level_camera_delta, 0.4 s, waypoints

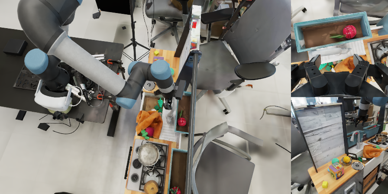R 145 811 289, 30 94 -15, -34 -4 -94, 68. Camera 1190, 0 93 36, 100 0 0

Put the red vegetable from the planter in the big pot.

R529497435496484498501
